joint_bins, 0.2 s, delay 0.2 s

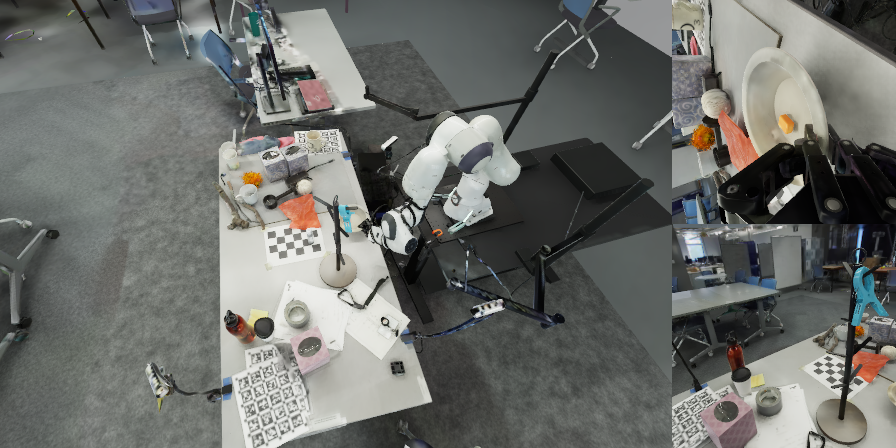R joints 19 36 -7 -135 -91 131 77, 469 -67 53, 30 -75 -58, -25 53 -81, 12. Camera 811 676 1298, -15 -53 -83, -96 28 0

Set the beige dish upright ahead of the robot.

128 132 129 131 129 127 128 37
